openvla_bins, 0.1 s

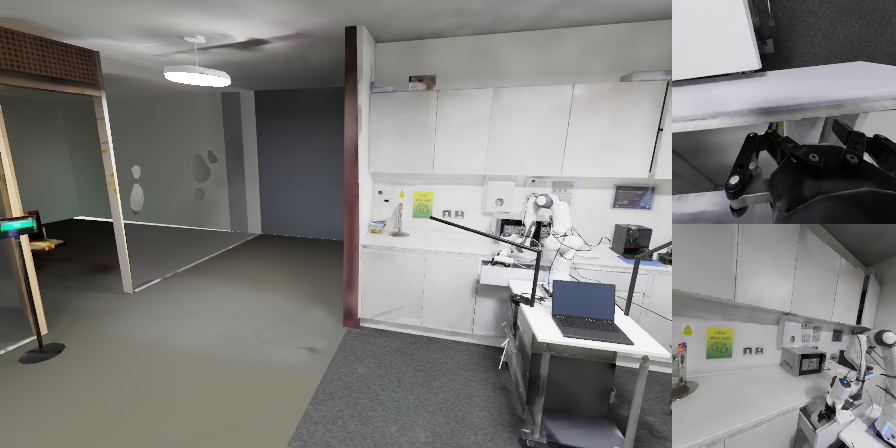R 1344 384 2856, 2 89 46, -93 -15 34, 88. Camera 913, 0 -97 -23

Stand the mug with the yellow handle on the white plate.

128 128 128 128 128 128 255
